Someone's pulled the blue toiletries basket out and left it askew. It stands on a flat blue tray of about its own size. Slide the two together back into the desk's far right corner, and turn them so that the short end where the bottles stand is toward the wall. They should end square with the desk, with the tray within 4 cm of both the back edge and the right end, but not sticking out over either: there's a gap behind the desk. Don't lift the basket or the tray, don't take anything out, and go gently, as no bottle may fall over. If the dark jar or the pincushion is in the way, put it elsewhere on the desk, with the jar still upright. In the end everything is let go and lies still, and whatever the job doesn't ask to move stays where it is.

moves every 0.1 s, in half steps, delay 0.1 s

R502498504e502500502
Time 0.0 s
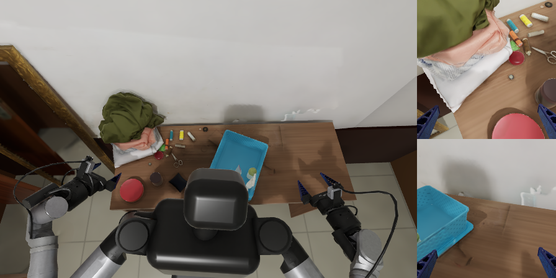C565 R607729315470528591595499532104e594681200 L398732324535559573591498458103e394689211

R507492516502502502500e510498507
R516482535504506504500e519494515
R521474551506510504500e529492524
R524468566506512506500e536490532
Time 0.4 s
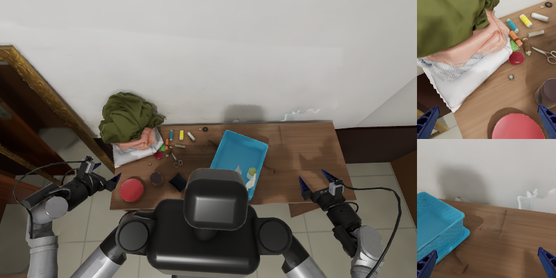C565 R610726321473525593596501527104e598680203 L398732324535559573591498458103e394689211

R523466578505512510500e544490541
R525466588503514512500e547488551
R525470594501518514500e549484559
R518476597497518516500e548482567
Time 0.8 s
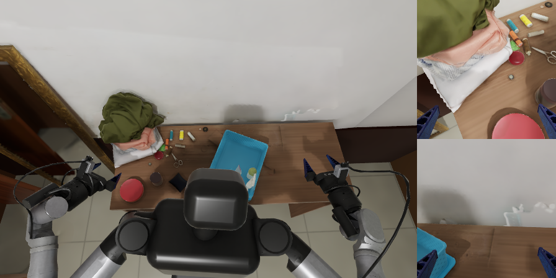C565 R615721336481521596598509518104e605677211 L398732324535559573591498458103e394689211

R506488599493518518500e548482575
R498496598489518519500e543482583
R484514593483516521500e539480588
R473526585479516519500e533480594
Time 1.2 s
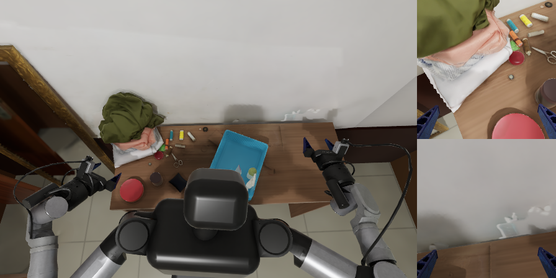C565 R616720357491526596597524502104e615673227 L398732324535559573591498458103e394689211

R460540572471516516500e524480596
R445550557467514516500e516478599
R430558540463510512500e508478599
R423566519459508510500e500480596
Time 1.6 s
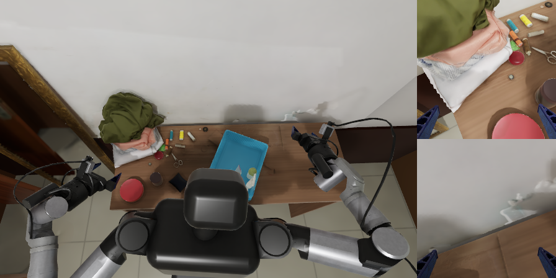C565 R607730370498547588592535483104e619669248 L398732324535559573591498458103e394689211

R416566501455504507500e492480594
R415566481454504503500e487482589
R420560467456502499500e481484583
R423552453458498496500e476482575
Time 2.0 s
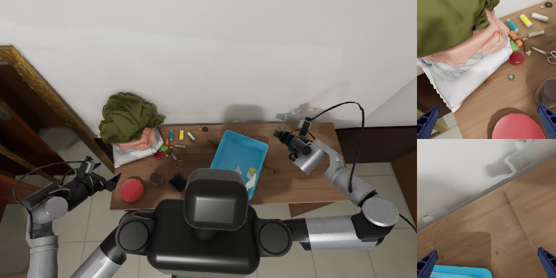C565 R590744368499573568590531468104e618665267 L398732324535559573591498458103e394689211

R433546446460498494500e474484567
R441538442462496494500e475488559
R453526447468496494500e477490547
R467516456476496495500e480492537
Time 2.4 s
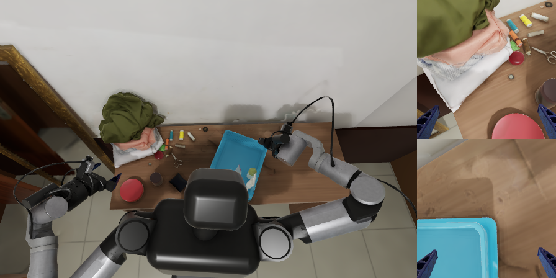C565 R577754356502590544591517462104e613662280 L398732324535559573591498458103e394689211

R476508469482498495500e484494525
R487504481490498495500e489496517
R494500496e496498506
R498502496
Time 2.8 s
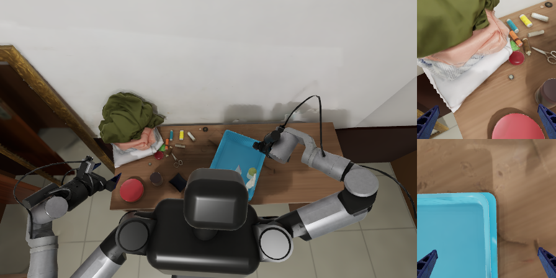C565 R573756351504594534592510462104e610661285 L398732324535559573591498458103e394689211

hold
hold
hold
hold
R500512502500500500460
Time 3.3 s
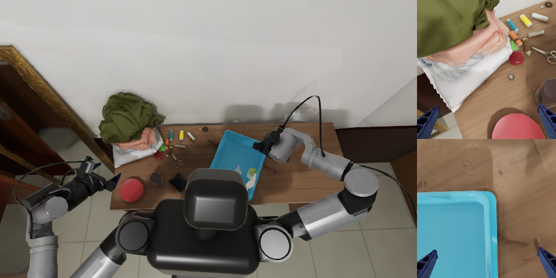C565 R572756350504594534592510462104e610661286 L398732324535559573591498458103e394689211

R500524504500500500460
R500530502498500500460
R500528502498500500474
R500524504500500500486
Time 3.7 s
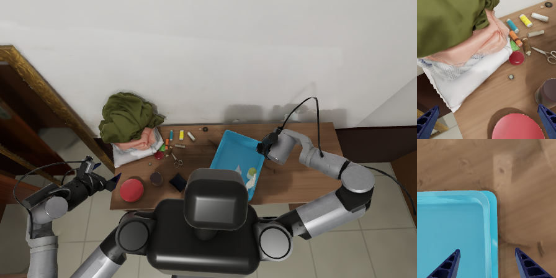C565 R572760351504594534592509463053e609662288 L398732324535559573591498458103e394689211

R502522504
R502516502
R500514502500502500483
R500514504500502500483
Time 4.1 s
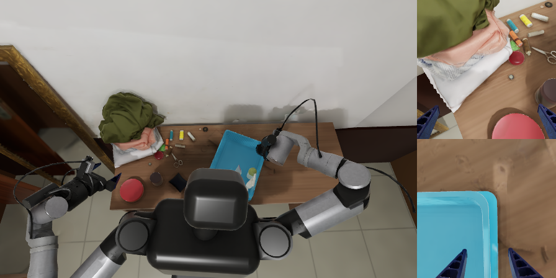C565 R572764351504594534592509463040e609663290 L398732324535559573591498458103e394689211

R500516502500500500491
R502516504
R500514502
R500512502
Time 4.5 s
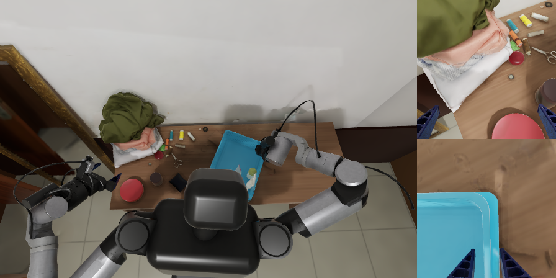C565 R572768352504594534592509462027e608664291 L398732324535559573591498458103e394689211

R500510502
R502510502
R502508502
R500508502
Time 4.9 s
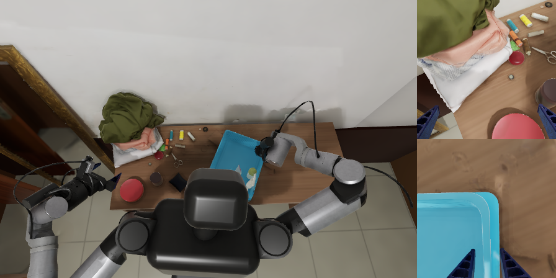C565 R572770352504594534592509462027e608665292 L398732324535559573591498458103e394689211

R500506504
R500506502
R502506502
R502506502
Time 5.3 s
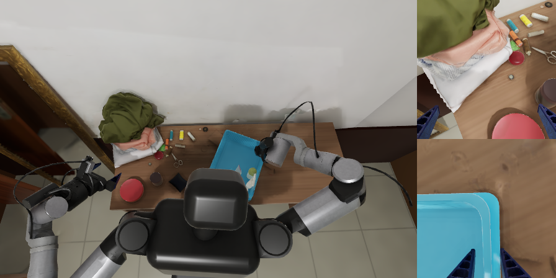C565 R572771352504594534592509462027e607665293 L398732324535559573591498458103e394689211

R500506502
R500506502
R500508502
R502504502
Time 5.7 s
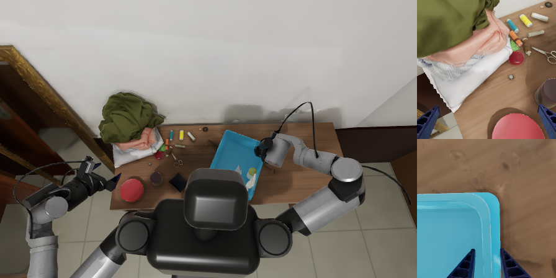C565 R572772352504594534592509462027e607666294 L398732324535559573591498458103e394689211

R502504502
R502506502
R500506502
hold
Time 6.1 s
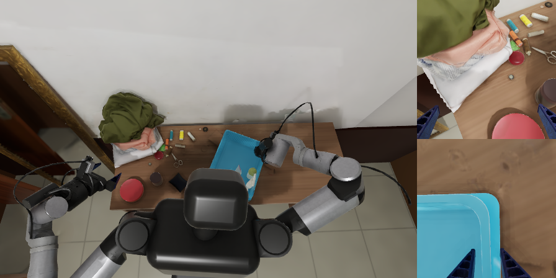C565 R572773353504594534592509462027e607666294 L398732324535559573591498458103e394689211

R500502502500500500473
R502500502500500500473
R502500500500500500487
R502500500500500500495
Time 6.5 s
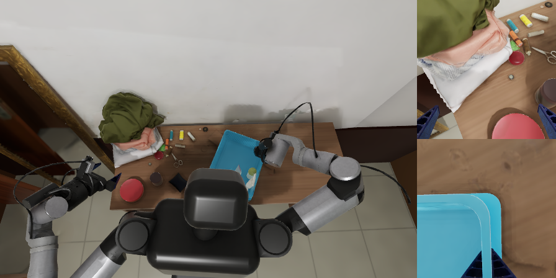C565 R572774353504594534592509463006e607666294 L398732324535559573591498458103e394689211

R502500500500500500495
R502500500500500500495
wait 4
R504500500
R506500498
R510500499
R514500499
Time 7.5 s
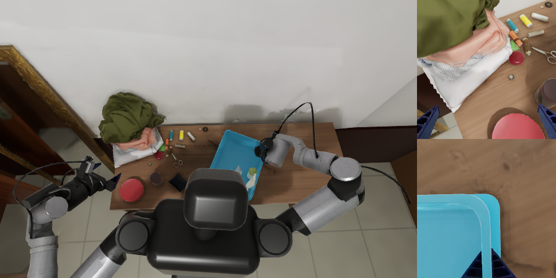C565 R572773353504594534592510463006e607666294 L398732324535559573591498458103e394689211

R522502499500506500495
R528502498500510500496
R534502498500512500496
R536502498500512498496
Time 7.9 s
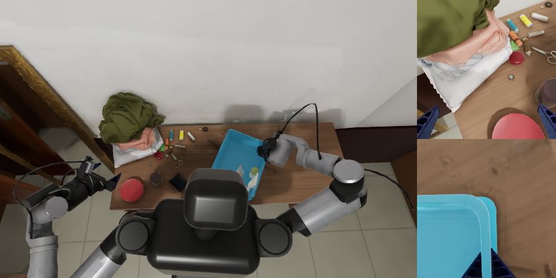C565 R576773353504594534591511459005e608666292 L398732324535559573591498458103e394689211

R534502498498514498496
R534502498498512498496
R530502498500510498496
R530502496500510500496
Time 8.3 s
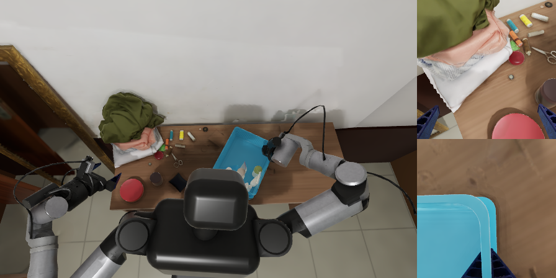C565 R582773353508594533587510451005e610666290 L398732324535559573591498458103e394689211

R532502496498512500496
R534502496498512498496
R534502496500512498496
R536504494500512498496
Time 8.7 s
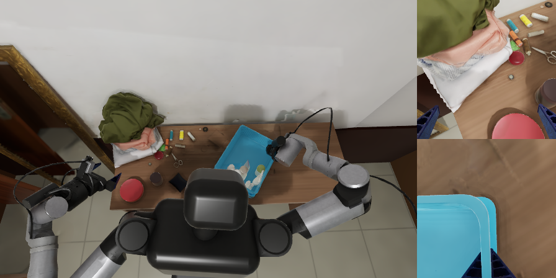C565 R588773353510594533583511445005e611667288 L398732324535559573591498458103e394689211

R536504496498512498496
R536502496498512500496
R526502496498508500496
R524504493498508498496
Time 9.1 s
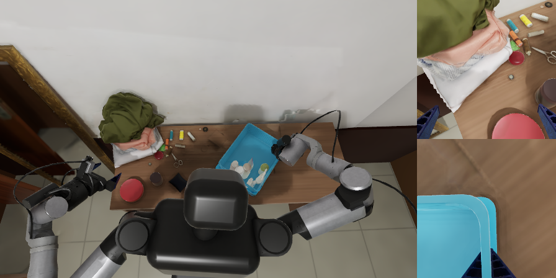C565 R594773353512594532579510440005e612667286 L398732324535559573591498458103e394689211

R526504494500510498496
R537502492500512498496
R538502494498510500496
R534502496498510500496
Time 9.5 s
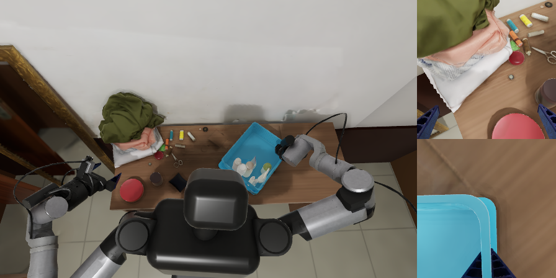C565 R598773352514594531576510435005e613667284 L398732324535559573591498458103e394689211

R534504494498512500496
R535504492498512498496
R531502492500510498496
R531502492500508498496
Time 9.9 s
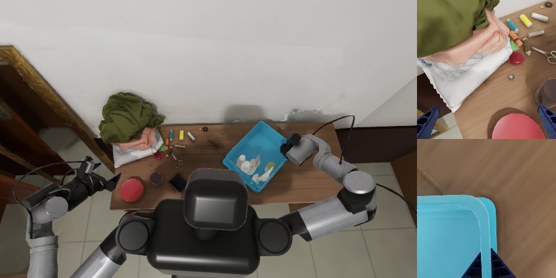C565 R604773352516594530571510430005e614667283 L398732324535559573591498458103e394689211

R534502494498510500496
R534502494498510500496
R535504492500510498496
R535504492498510498496
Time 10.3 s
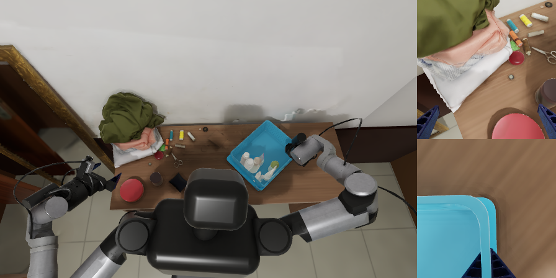C565 R609773351518594529566511426005e614667281 L398732324535559573591498458103e394689211

R537502492498510500496
R537502492498510500496
R533504492498510498496
R531504492500508498496
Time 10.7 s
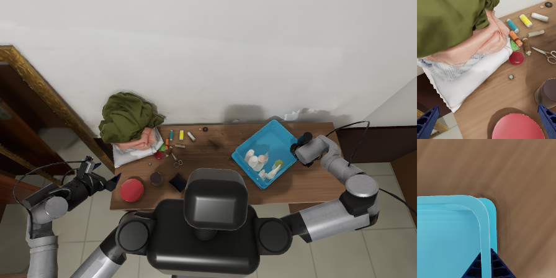C565 R615773351519594528562510422005e615668280 L398732324535559573591498458103e394689211

R533504490500508500496
R537502490498508500496
R535502490498508498496
R533504490498510498496
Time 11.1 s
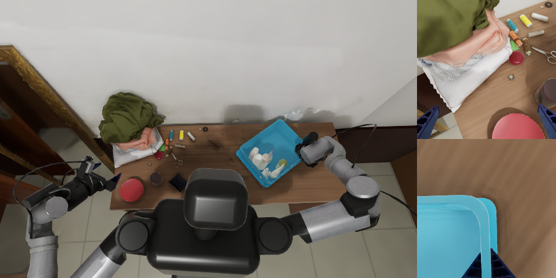C565 R621773350521594527558511419005e616668279 L398732324535559573591498458103e394689211

R535504490498510500496
R537504490498508500496
R533504490498508500496
R531504488498508498496
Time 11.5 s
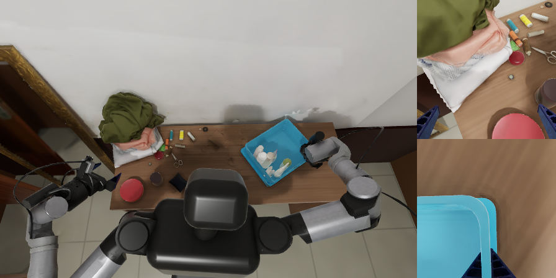C565 R628773349522594526553511416005e616668279 L398732324535559573591498458103e394689211

R533504488498508498496
R535502488498508500496
R535502488500508500496
R533504486500508500496
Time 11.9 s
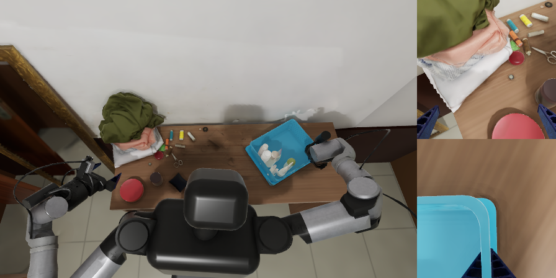C565 R633773348523594525549511414005e616669278 L398732324535559573591498458103e394689211

R533504488498508498496
R535504488498508498496
R531502490498506500496
R529502486498508500496
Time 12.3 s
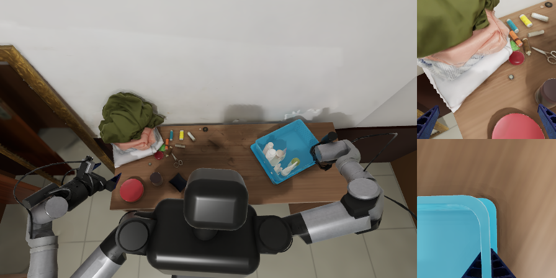C565 R639773347525594524545511411005e617669277 L398732324535559573591498458103e394689211

R529504484498508500496
R531504482498508498496
R533504480498510498496
R533504482498510500496
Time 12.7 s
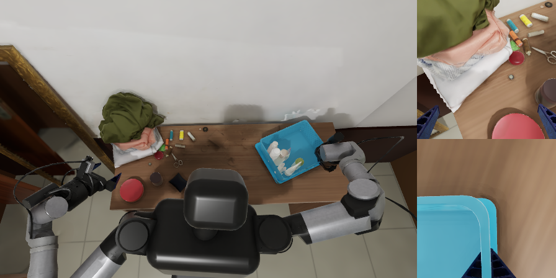C565 R644773345526594522540511409005e617670277 L398732324535559573591498458103e394689211

R533502482498508500496
R531502482498508498496
R529504482498508500496
R527504478498510500496
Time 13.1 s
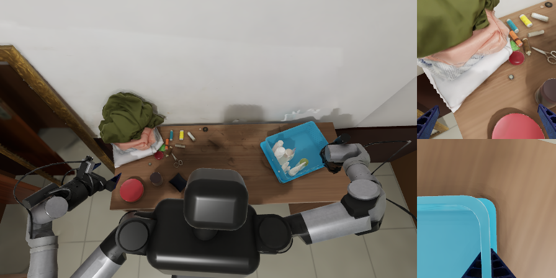C565 R650773343527594521535511407005e617670276 L398732324535559573591498458103e394689211

R524504473498512498496
R522504471498512500496
R520502473498512500496
R520502473498512500496
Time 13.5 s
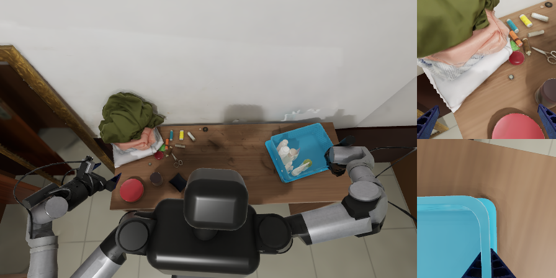C565 R654773339528594519528511405005e618670275 L398732324535559573591498458103e394689211

R518504475498508500496
R515504479498508500496
R513504479498508500496
R509504484498506500496
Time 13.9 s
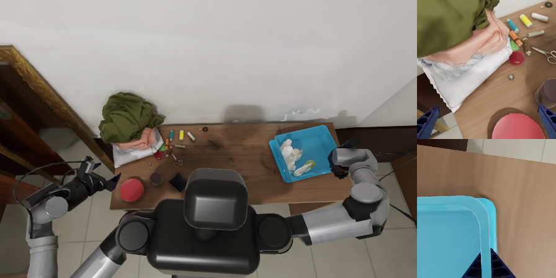C565 R657773336529594517522511403005e618670274 L398732324535559573591498458103e394689211

R507504482498506498496
R503504480498508498496
R503502480498506500496
R501502482498506500496
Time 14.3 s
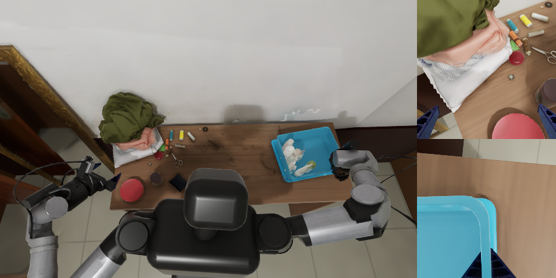C565 R658773334531594516518511402005e618670272 L398732324535559573591498458103e394689211

R501502482498506500496
R501502486
R501502486498504500496
R501504486
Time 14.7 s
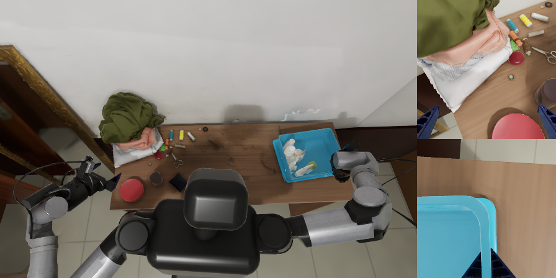C565 R658773331531594515515511402005e619669271 L398732324535559573591498458103e394689211

R501504486498504500496
R501504486
R501502486498504500496
R501502486
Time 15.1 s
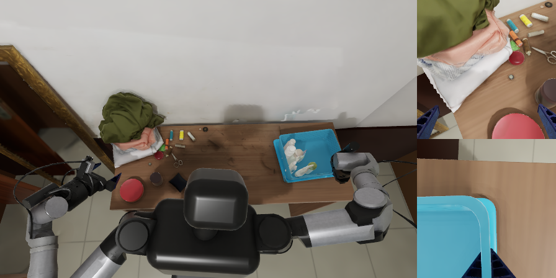C565 R658773330532594514512511401005e619669270 L398732324535559573591498458103e394689211

R501504486498504500496
R501504488498504500496
R501502488498504500496
R501502486498504500496
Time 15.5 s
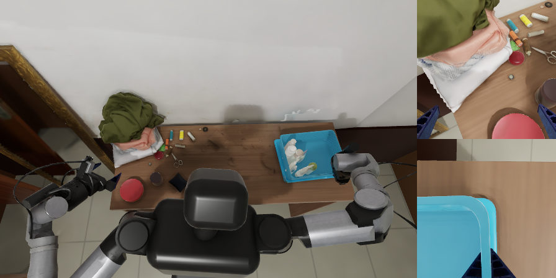C565 R658773329532594514510511401005e619669269 L398732324535559573591498458103e394689211

R501502486498504500496
R501502488
R501504490
R500504492
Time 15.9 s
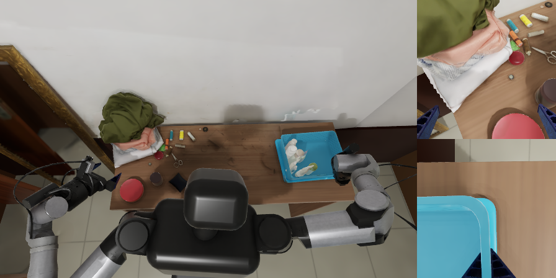C565 R658773328532594513508511401005e619669268 L398732324535559573591498458103e394689211

R500504492
R500502492
R500502492
R498504494
R498502496
R498502496
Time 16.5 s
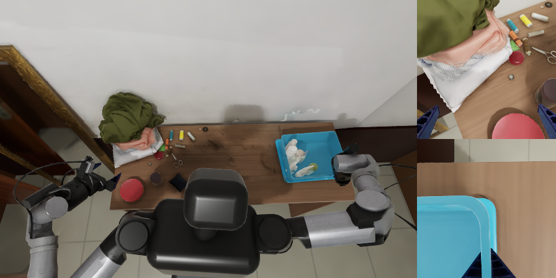C565 R658773327532594513508511401005e619669268 L398732324535559573591498458103e394689211

R498502496
R500502496
hold
hold
R498502496
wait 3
R498502496498504502496
R498502494
R496502492500506500496
R497502490500508500496
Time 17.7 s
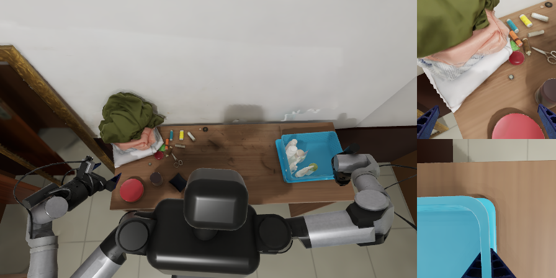C565 R658773327532594512506510401006e619669268 L398732324535559573591498458103e394689211

R491500485500512500495
R485498479500518500495
R483498477500516500495
R483498479500516500495
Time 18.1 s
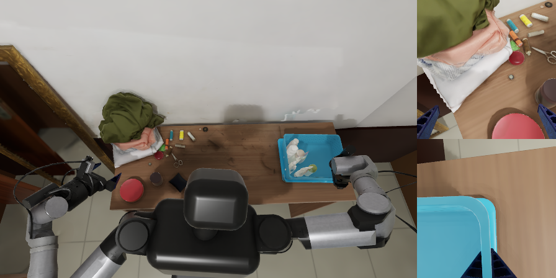C565 R656774322533594507496509401006e619669266 L398732324535559573591498458103e394689211

R489498487502512500495
R484498491502512500494
R479496487502516502494
R477496487502516502494
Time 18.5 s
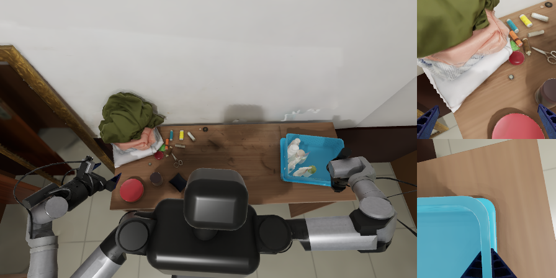C565 R654774318534594504485509402007e620668263 L398732324535559573591498458103e394689211

R477498487502516500494
R480498493502510500494
R480498495502510502494
R474498492502514502495
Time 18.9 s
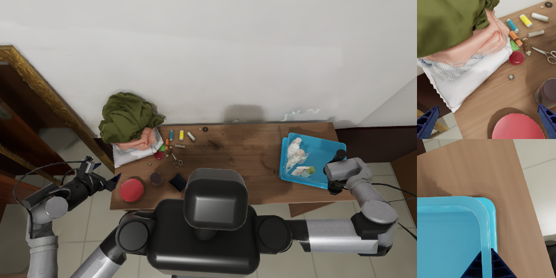C565 R650774314534594500475509404006e620668261 L398732324535559573591498458103e394689211

R471498490502516500495
R471496490502516500495
R476498497502512502495
R476498499502512502495
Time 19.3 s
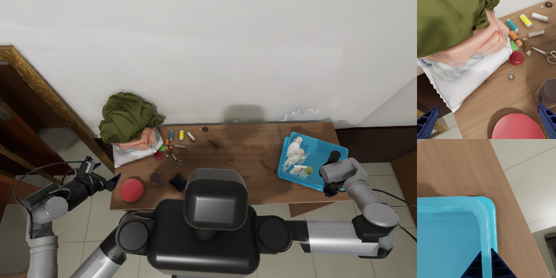C565 R646774311534594496464509407006e620668259 L398732324535559573591498458103e394689211

R470498498502516502495
R468498496502516500495
R468498496502516500495
R474498500502510502495
